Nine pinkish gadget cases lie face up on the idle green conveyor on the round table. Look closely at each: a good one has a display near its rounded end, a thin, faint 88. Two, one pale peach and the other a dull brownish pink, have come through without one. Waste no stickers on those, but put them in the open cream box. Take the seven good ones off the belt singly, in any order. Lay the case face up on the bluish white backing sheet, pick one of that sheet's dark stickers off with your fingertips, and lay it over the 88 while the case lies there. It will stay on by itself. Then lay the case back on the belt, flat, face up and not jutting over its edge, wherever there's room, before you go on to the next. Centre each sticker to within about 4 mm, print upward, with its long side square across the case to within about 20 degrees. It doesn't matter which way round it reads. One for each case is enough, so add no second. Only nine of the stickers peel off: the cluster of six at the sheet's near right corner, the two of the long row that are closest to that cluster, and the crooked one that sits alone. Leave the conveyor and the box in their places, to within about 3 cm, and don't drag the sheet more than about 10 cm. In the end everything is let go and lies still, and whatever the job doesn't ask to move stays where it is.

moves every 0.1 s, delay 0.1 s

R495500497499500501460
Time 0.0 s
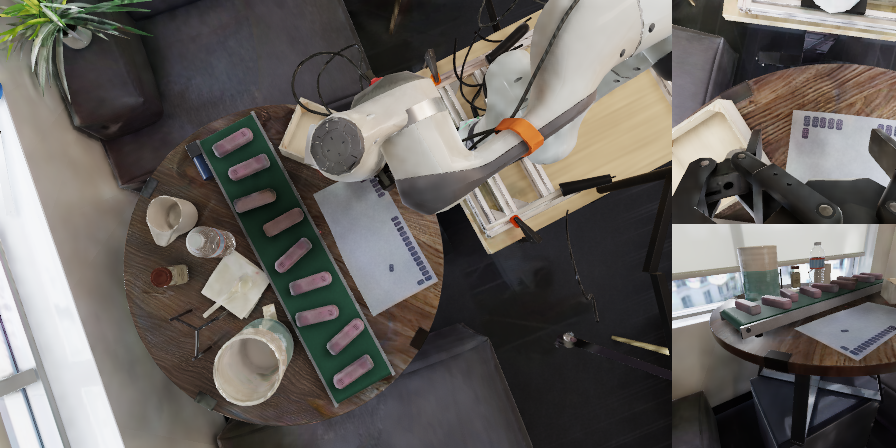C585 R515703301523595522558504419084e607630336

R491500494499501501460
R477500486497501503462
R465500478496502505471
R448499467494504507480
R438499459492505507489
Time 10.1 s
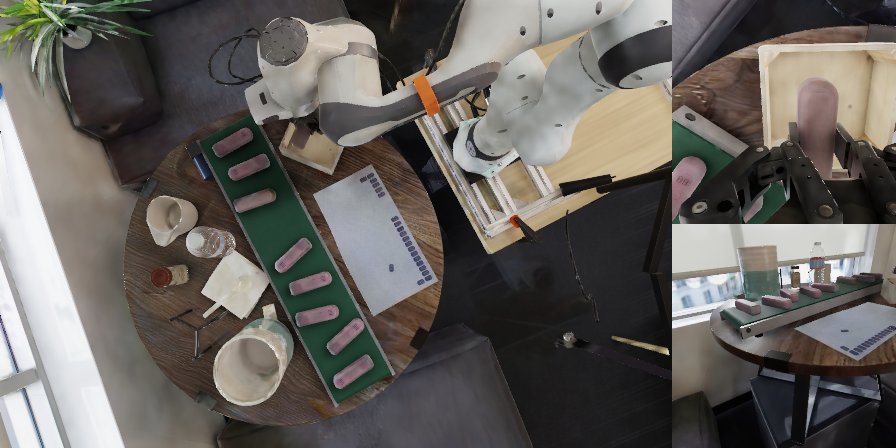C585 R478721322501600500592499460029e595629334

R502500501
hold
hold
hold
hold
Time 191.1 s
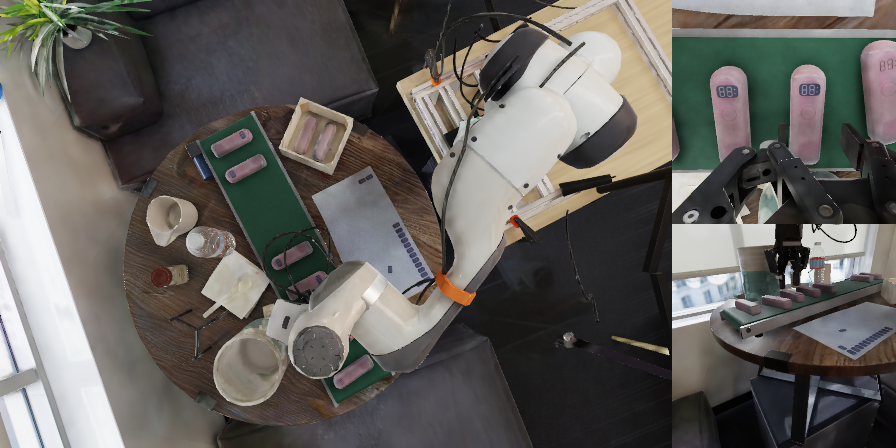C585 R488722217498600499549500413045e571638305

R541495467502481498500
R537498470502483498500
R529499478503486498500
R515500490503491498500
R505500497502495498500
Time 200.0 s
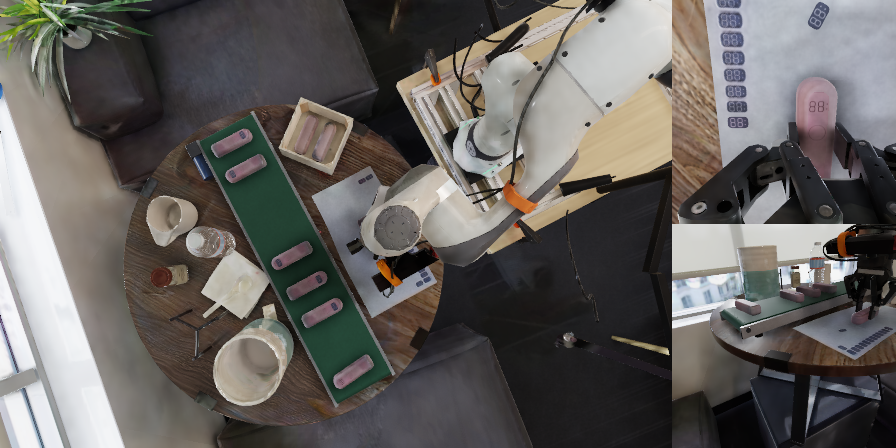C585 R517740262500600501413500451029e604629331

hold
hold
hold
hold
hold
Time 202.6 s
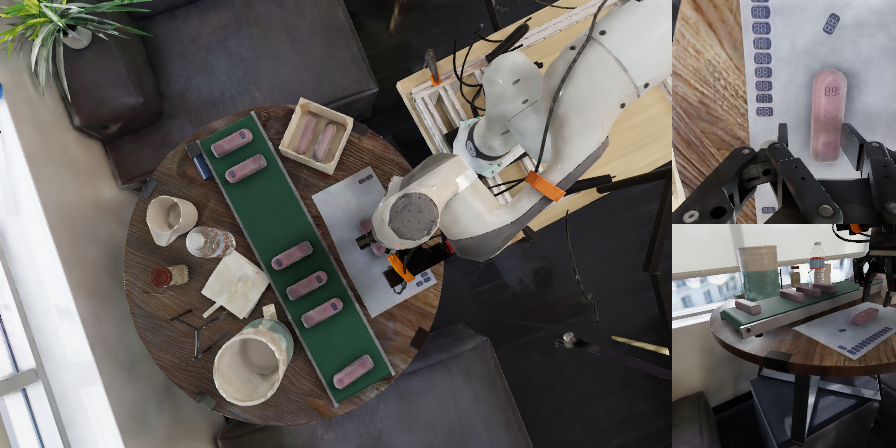C585 R523731265500600499412500452045e613631336

R528520515
R519528509
R509528503
R503524498
R500515496
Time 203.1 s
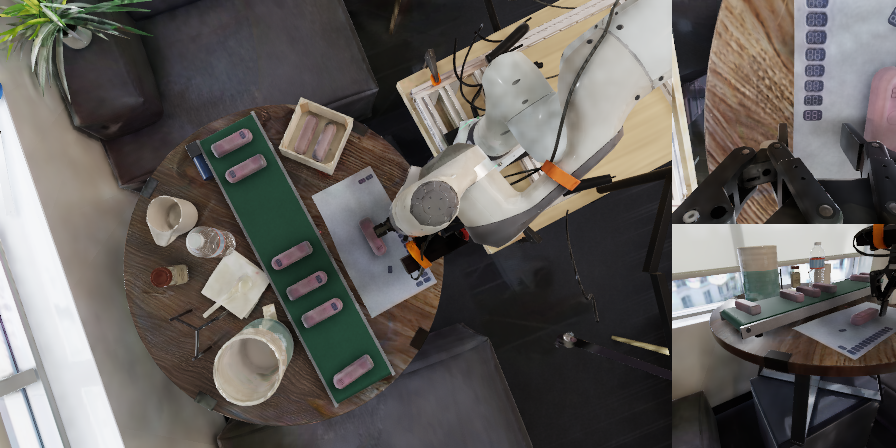C585 R532738271501600501412501452045e621633341

R499508494
R498504493
R498502492
R498502492
R499502493
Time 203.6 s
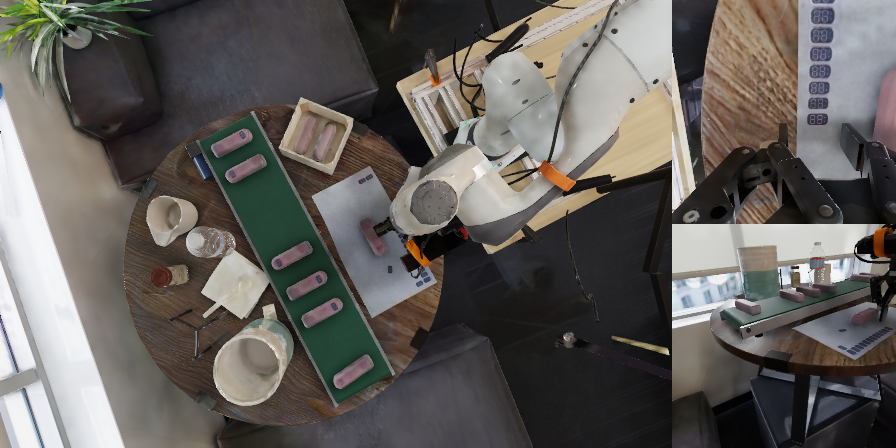C585 R532741271500600500412500452045e620633340

R499501495
R499500497
R499498498
R499498499
R499498499
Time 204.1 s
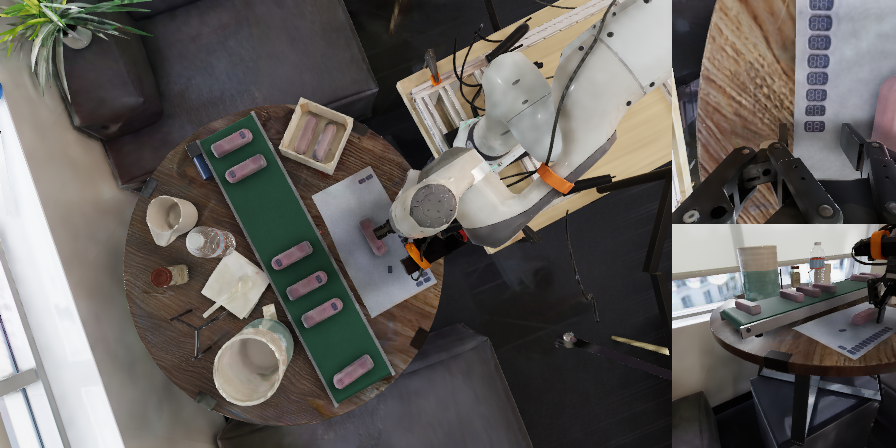C585 R532742270500600500413500451045e619632340

hold
hold
hold
hold
R501500502500501500484
R501501502500501500484
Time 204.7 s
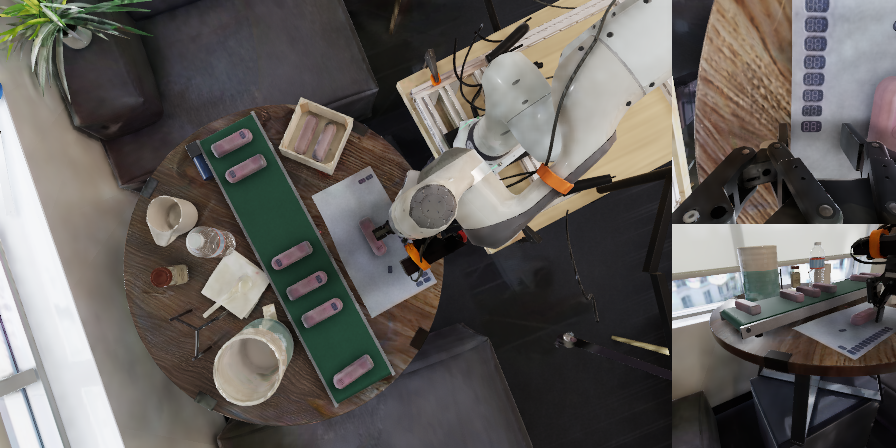C585 R531741269500600500413500452043e619632340

R501503502500500500486
R501505502500500500495
R501506502
R501507502
R501506502
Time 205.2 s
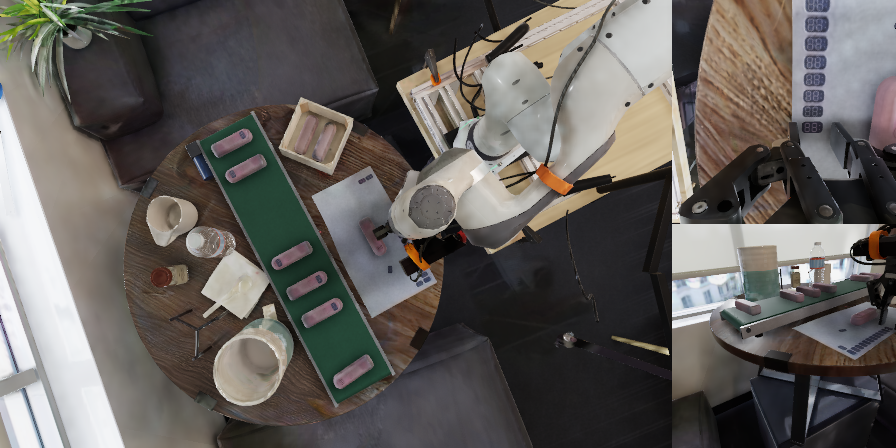C585 R531742269500600500412500452028e618632339

R501505501
R500504501
R500504501
R500503501
R500503501
R500503501
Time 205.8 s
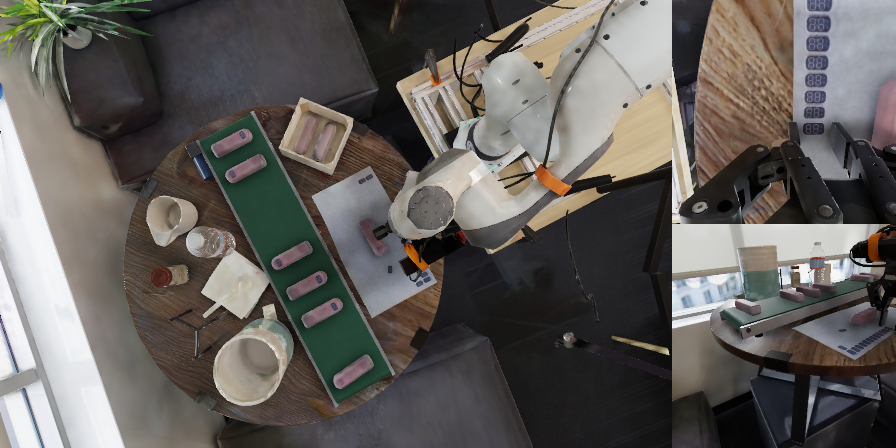C585 R531742269501600500412501452028e618632339

R501502501
R501502502
R501502502
R501502502
R501502502
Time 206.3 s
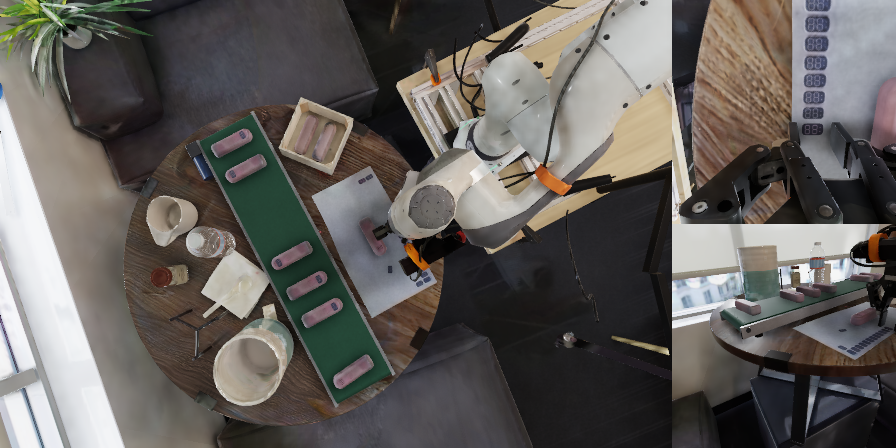C585 R531743269500600500412500452028e618632339

R501502502
R501502502
R501502502
R501502502501500499472
R501502502501500499472
R501502502501500499474
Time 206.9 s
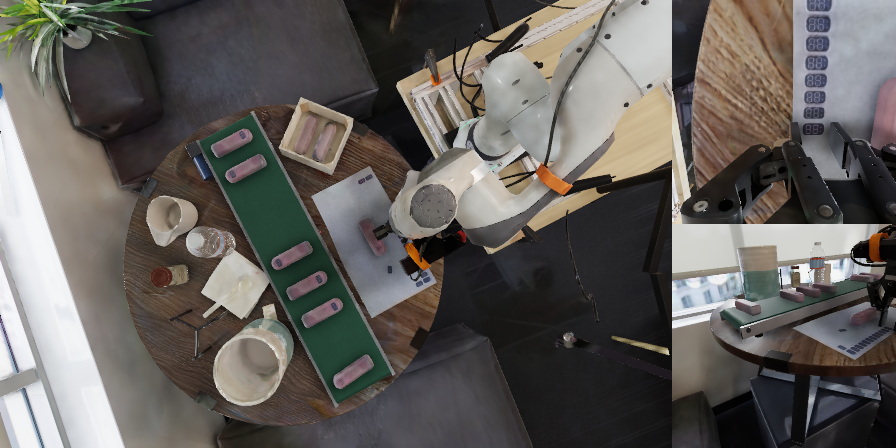C585 R531742269499600499412499452022e619632340

R501503502501500499484
R501503502501500499484
R501503502501500499484
R501503502
R501503502
R501503502
R501503502
R501503502
R501502502
R501498502
R501494502
R501481502
R501468502
R497460497
R492455491
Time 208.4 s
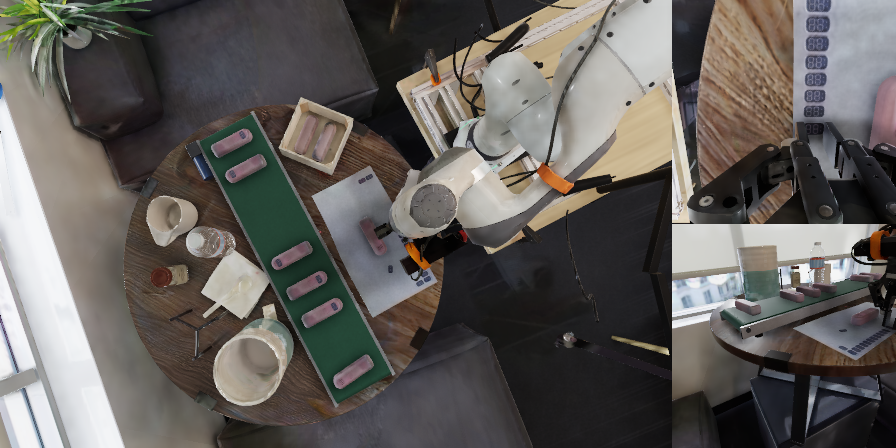C585 R532741269500600500412500452016e619632340

R483462481
R475472473
R471482469
R470489467502501498490
R475495473503501498490
